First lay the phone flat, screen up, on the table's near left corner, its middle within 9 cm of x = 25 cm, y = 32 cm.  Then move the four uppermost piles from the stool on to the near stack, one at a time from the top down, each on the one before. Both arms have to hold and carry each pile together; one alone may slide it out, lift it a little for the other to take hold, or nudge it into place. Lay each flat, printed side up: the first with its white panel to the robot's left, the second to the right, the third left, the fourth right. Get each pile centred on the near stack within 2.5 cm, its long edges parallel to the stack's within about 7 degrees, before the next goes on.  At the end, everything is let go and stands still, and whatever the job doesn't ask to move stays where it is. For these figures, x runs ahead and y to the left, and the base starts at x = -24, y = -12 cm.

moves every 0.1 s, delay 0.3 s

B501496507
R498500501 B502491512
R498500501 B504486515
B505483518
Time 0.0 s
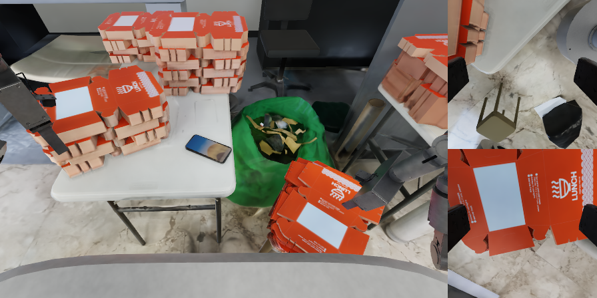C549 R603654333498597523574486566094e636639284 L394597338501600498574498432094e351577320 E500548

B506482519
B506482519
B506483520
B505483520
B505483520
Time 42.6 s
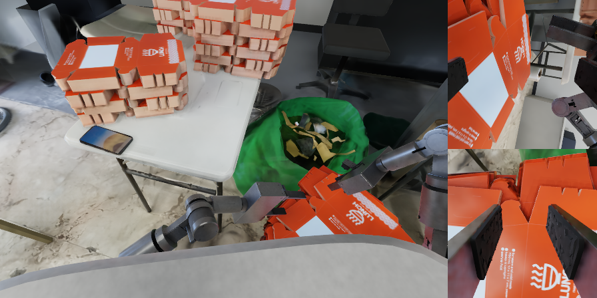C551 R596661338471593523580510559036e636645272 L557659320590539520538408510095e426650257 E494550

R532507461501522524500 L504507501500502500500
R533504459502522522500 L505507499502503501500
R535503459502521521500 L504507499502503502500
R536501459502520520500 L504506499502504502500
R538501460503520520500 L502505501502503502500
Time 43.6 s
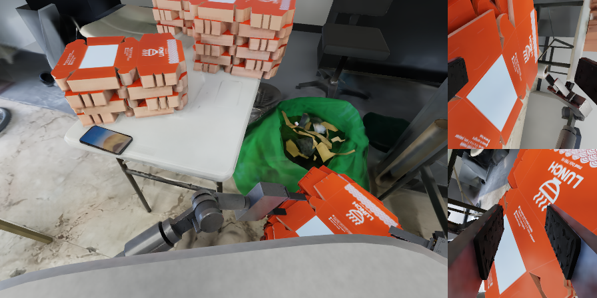C551 R633667300442543569561579501034e618647202 L559666321590542515541409507095e427647261 E494550

R545522486507518522500 L500510500
R545529495506516522500 L500509501e504502495
R538532505505513519500 L500506501e504501494
R531533512504511517500 L499505500
R520524510502507512500 L500504500
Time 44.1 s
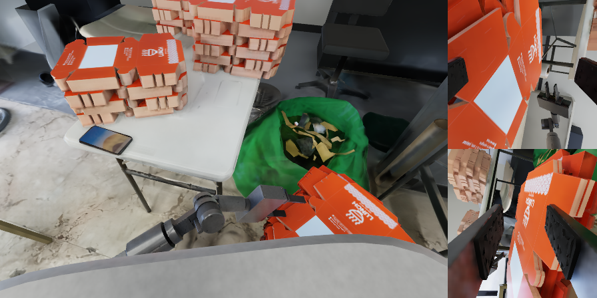C551 R657676287458513590523597496034e617646201 L560670322590542515541409506095e427647262 E494550

R512514507501503506500 L500504500
R506506504 L500502500
R501501501
hold
hold
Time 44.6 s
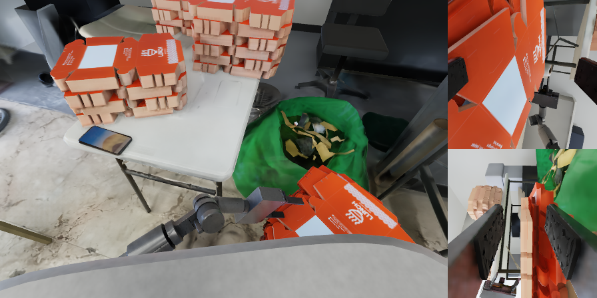C551 R669689291470501595500600499034e628647211 L559673322590542515541409506095e427648260 E494550

L500502500
L500503500
L500503500
L500502500
L500502500
L500503500
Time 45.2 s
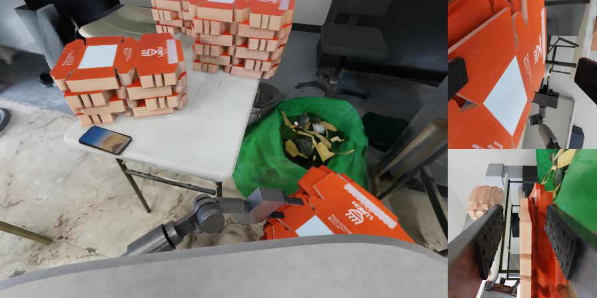C551 R669689291470500595500600499034e628647211 L560673322590542515541409506095e427648260 E494550

L500502500
L500501500
L500502500
L500503500
L500503500
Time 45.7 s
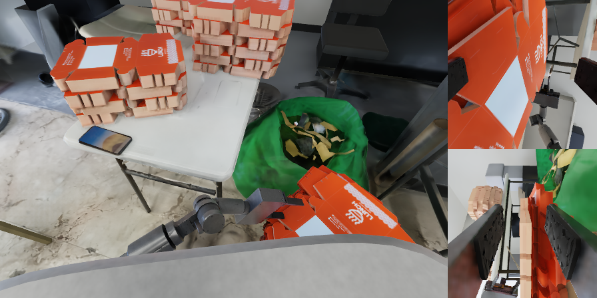C551 R669689291470500595500600500034e628647211 L560674322590542515541409506095e427648260 E494550

L500502500
L500502500
L500503500
L500503500
L500503499
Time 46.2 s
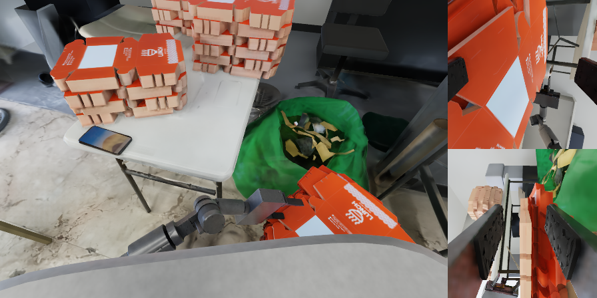C551 R669689291470500595500600500034e628647211 L560675322590541515541409506095e427648260 E494550

L500500500
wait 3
R499500506 L496499503
R497500512 L493496507
R495500518 L487497513
R494500522501501500500 L481498518
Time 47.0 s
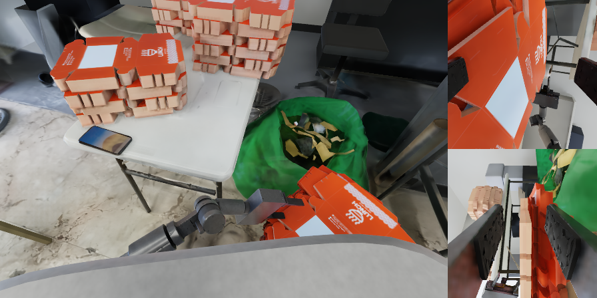C551 R669689292470500595500600500034e628648212 L560675322590541515541409506094e427648261 E494550

R494500520 L488503513
R495500515 L496509505
R497501507 L499506501
R499501502
hold
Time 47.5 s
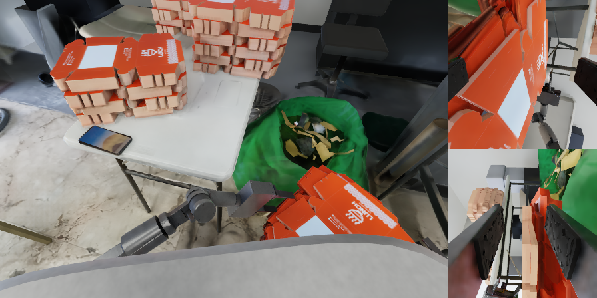C551 R667688301471499596501600501034e625650216 L554675328590542515541409506094e423647265 E494550

hold
L506499496
R499500500499500501500 L511499491500501500500
L516500487
L520499484
L521499483
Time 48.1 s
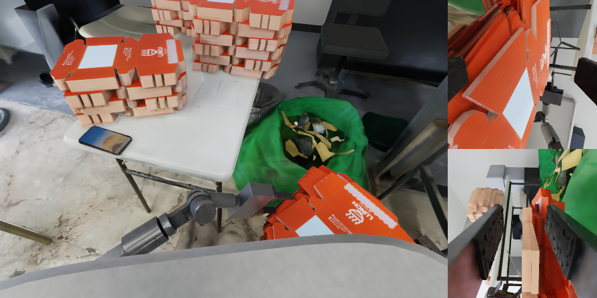C551 R667688302471499596500600501034e624650217 L554677327590542514541409506094e423647264 E494550

L521500483
L517500485
L514500488e515500487
L508500494
L502499498
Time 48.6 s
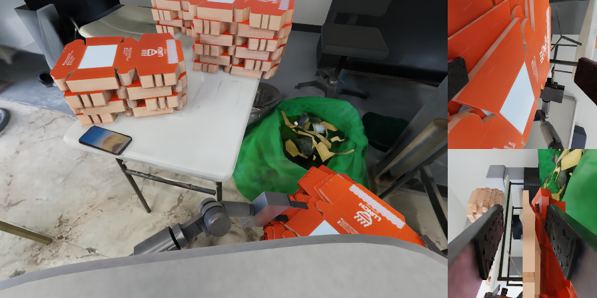C551 R667688303471500596500600500034e623650216 L564677319590542514542409505094e431647259 E494550

hold
hold
R500500500500500500467 L495497499500500500460
R500500500500501500467 L490493498500500500460
R500501500500500500487 L481487493500502499468
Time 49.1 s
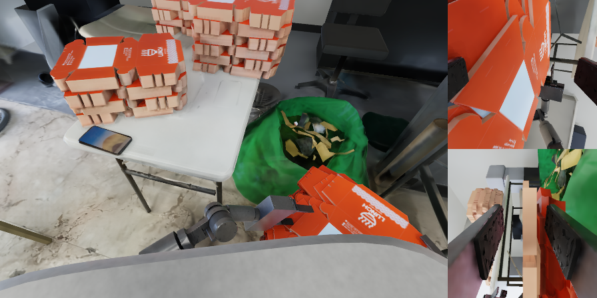C551 R667688303471500596500600500034e623650216 L567676317590542514541409505094e434648256 E494550

R500501499500500500494 L471484489499504498484
R496498494500502500494 L465488480498508496494
R491497489500504500494 L462492471498511493500
R483499480500507500494 L459498466497511492500e455511491
R478500473500509500494 L457502464497511491500e460510483
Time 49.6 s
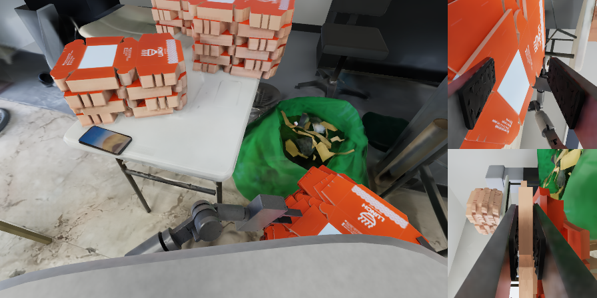C551 R666688302471500596500600500008e621651216 L558670312592539509539408505045e425650255 E494550

R474501471500509501494 L460508461497511490500
R474501472500509501494 L462515460497511490500
R474502472500509501494 L473522461497510489500e486507475
R474501472500509501494 L483527462498509489500e502507473
R473501473499509501494 L501528468498506489500
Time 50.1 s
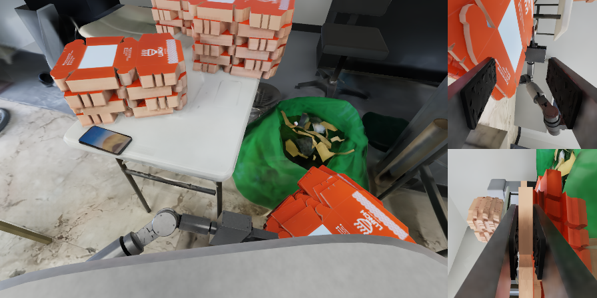C551 R657687290486500599501600500008e600651208 L537670292596523487523403500043e403655251 E494550

R473501474500509500494 L516530475499504490500
R479501479500507500494 L525521482499502492500
R484501485500505501494 L530513488499501495500
R491501493 L530507491
R498500498 L528501492
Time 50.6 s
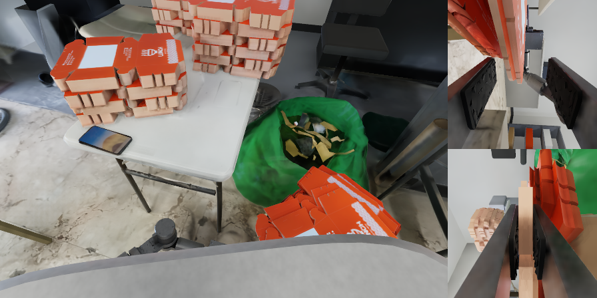C551 R643688276502500600500600500008e578646202 L535687275596505474505400499043e407657243 E494550

Re501497492 L521499494e509497509
Re501496491 L515500496e504497511
L508499499
L502499500
hold
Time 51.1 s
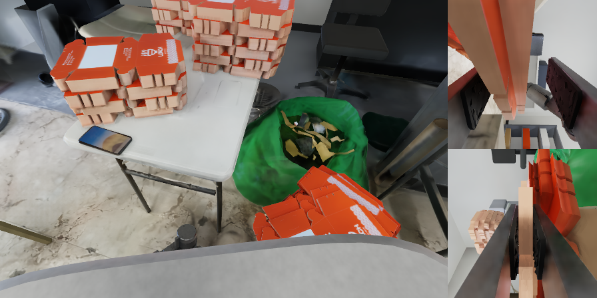C551 R640688273505500600500600500008e572644200 L549688270596501473501400500043e419655245 E494550

hold
hold
hold
hold
L493500502500500500489
